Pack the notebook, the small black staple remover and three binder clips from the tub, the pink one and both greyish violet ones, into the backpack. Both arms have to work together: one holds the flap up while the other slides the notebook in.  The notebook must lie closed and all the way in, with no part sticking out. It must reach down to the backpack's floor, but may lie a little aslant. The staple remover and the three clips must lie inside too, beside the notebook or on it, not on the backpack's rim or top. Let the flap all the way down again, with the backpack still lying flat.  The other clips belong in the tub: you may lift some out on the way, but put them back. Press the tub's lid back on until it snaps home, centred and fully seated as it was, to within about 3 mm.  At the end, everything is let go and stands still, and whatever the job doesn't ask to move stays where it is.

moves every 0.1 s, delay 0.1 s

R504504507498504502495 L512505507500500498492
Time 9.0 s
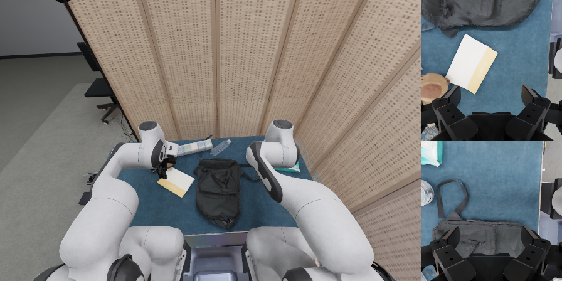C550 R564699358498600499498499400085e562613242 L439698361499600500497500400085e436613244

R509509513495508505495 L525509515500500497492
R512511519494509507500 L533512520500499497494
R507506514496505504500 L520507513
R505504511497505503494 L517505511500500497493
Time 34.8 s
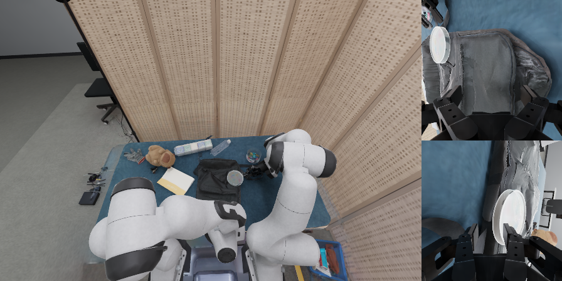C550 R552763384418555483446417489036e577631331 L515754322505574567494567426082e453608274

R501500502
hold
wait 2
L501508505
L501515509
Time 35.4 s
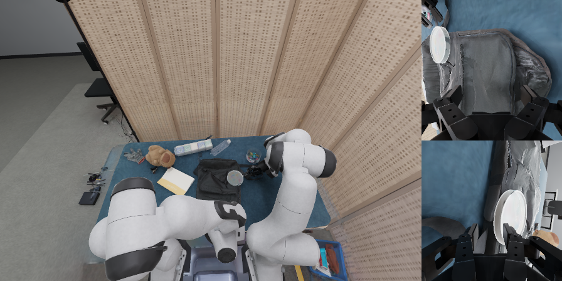C550 R553763385419556483445417489036e577630331 L515754323505574567494567426082e455609278

L502521512
L504520513
L504513512
L502510510
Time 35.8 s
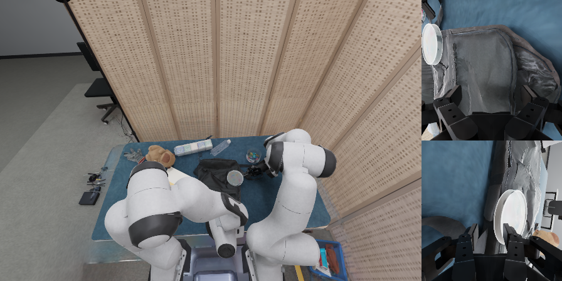C550 R553763385419556483445417489036e577630331 L515762328504574567494567426082e460611290

L502506510
L502507510
L502505507
L501503503
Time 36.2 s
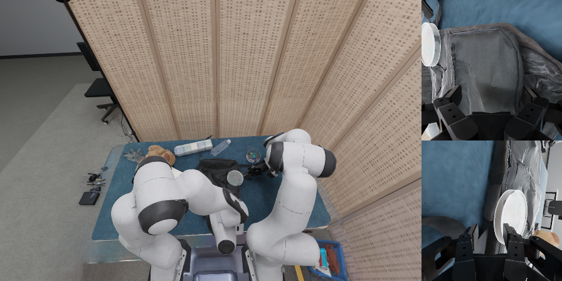C550 R553763385419556483445417489036e577630331 L515764331505575567494567426082e461612294

L501492501
L500483501
L500474504498500500500
L499472507495500501500
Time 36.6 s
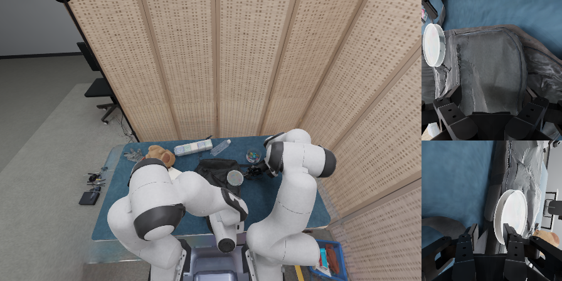C550 R553763385419556483445417489036e577630331 L516757332505575565494566425082e457610286

L499472515490500502500
L498472519486499502500
L498483514490500501500
L497486515490501501500
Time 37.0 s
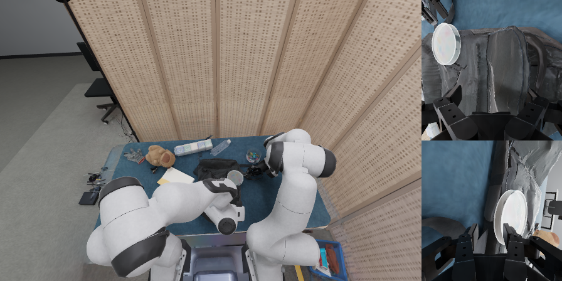C550 R553763385419556483445417489036e577630331 L515747339504584554494555416082e450607275

L497485517487501500500
L498483520488501499500
R509488501501500497500 L496487518490502498500
R517476503501500493500 L497494512489502497500
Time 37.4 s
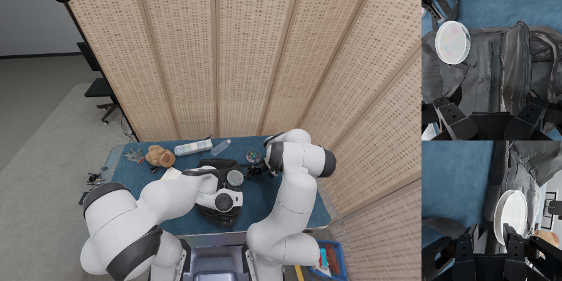C550 R555761386421559483443419488036e576628328 L514742345507592540494540409082e444607274

R521466504501501491500 L498491520489502496500
R510479500501500495500 L497496513493502498500
R508488506502499493489 L498500511491502496500
R512487515503498488489 L497499515488503493500
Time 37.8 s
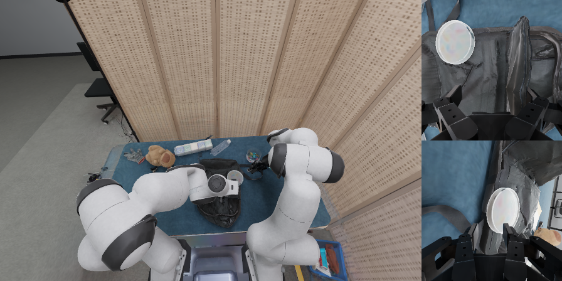C550 R560753387426566484436425486033e574622322 L513740350513595530494531405082e441607278

R510481516503498489493 L494499519489503494500
R504485518503497489493 L494500515489502494500
R506498523503496487493 L497501511486502492500
R505497534504495484488 L494502514484502490490
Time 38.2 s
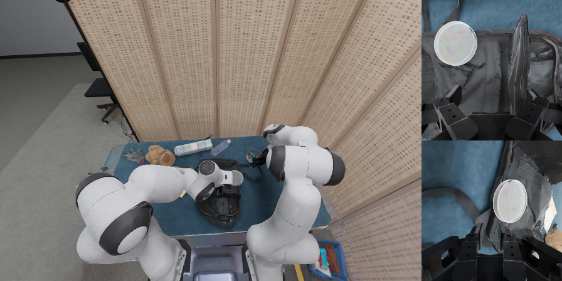C550 R564748397441580486423439478018e571620319 L510739357524596513494515401082e437607284

R503493534504495484493 L493503512484502490490
R505498533505496484490 L495503509485501491484
R505502533505496484494 L495503510485500491492
R503502520502498491494 L496502507491500495493
